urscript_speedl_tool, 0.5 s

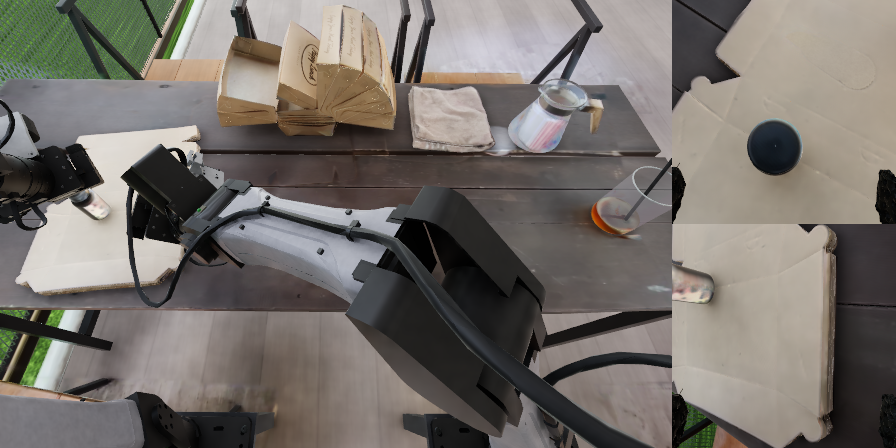R -265 462 253, -63 70 34, 76 64 8, 94. L -449 425 308, -31 81 50, 85 0 53, 94. Camera 552, 0 87 49, 100 0 0

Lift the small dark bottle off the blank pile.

speedl(in_tool([0.003, -0.006, 0.048, 0.00, 0.00, 0.00]), a=5) # right
rq_move(0) # right
speedl(in_tool([-0.021, -0.005, 0.090, 0.00, -0.16, -0.01]), a=5) # left
rq_move(52) # left
